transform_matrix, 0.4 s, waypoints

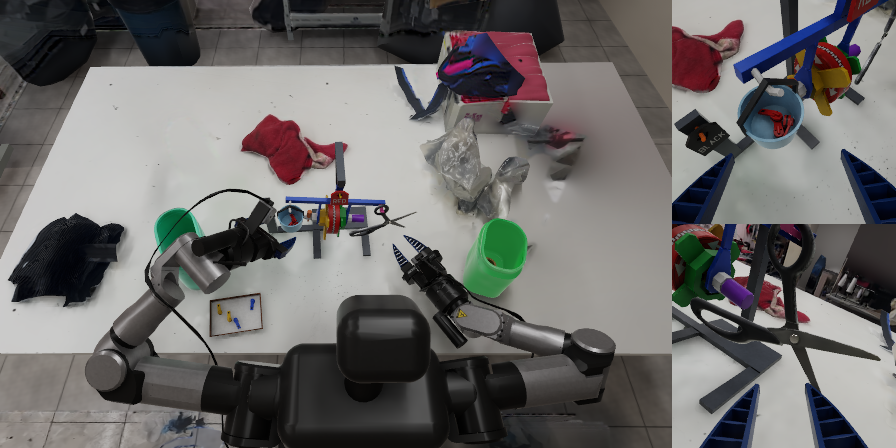R 424 -142 111, 85 51 -12, 52 -80 31, 36. L 401 197 234, 61 -48 -63, -62 -79 0, 89. Camera -125 43 1157, 51 0 -86, -1 -100 -1
right matrix: -0.067 0.521 0.851 0.424 0.324 -0.795 0.512 -0.142 0.944 0.310 -0.116 0.111; gripper: 0.036
left matrix: 0.498 -0.617 0.609 0.401 -0.394 -0.787 -0.476 0.197 0.773 -0.003 -0.635 0.234; gripper: 0.089

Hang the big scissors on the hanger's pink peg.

right matrix: -0.064 0.537 0.841 0.421 0.326 -0.786 0.526 -0.149 0.943 0.308 -0.124 0.107
left matrix: 0.496 -0.618 0.610 0.401 -0.394 -0.787 -0.476 0.197 0.774 -0.004 -0.634 0.233; gripper: 0.090
